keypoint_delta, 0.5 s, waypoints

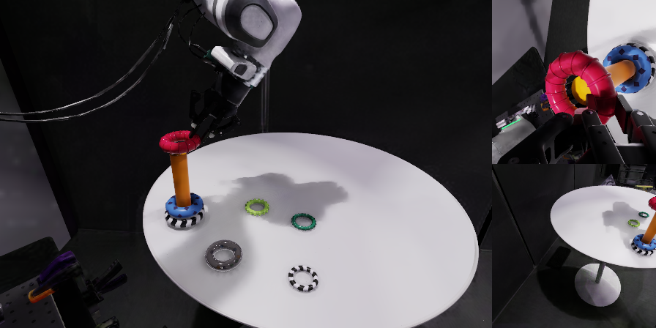R -116 264 622, -59 80 -9, 79 60 12, 25. Camera 491, 0 48 88, 100 1 0

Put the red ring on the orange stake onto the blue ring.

R496504495509506501490493498
